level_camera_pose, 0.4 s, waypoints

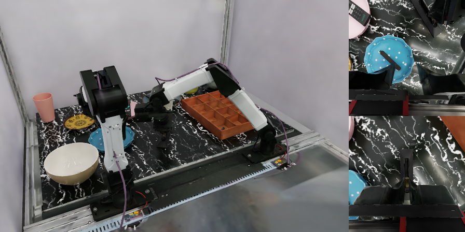R -44 661 994, 8 69 71, 99 1 -12, 9. L -230 623 923, 49 71 52, 74 -2 -67, 65. Camera 705, 0 51 86, 100 0 0
R489665499508569571599501488009 L443656481549571552574498433065

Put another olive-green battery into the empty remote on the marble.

R489667500510570571599500486000
